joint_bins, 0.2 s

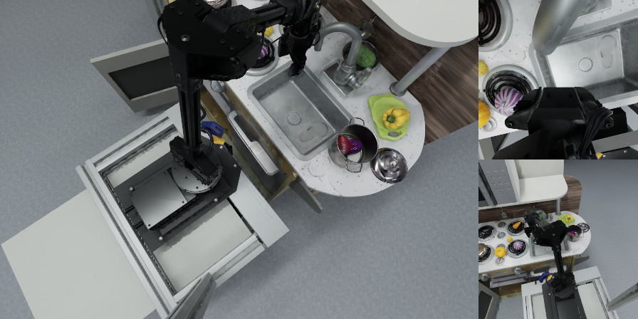R joints 15 12 16 2 62 31, 313 92 165, -2 0 -100, -27 -96 0, 48. Camera -4 -153 675, 16 22 -96, 81 -58 0

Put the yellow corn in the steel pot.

143 141 113 127 129 121 255
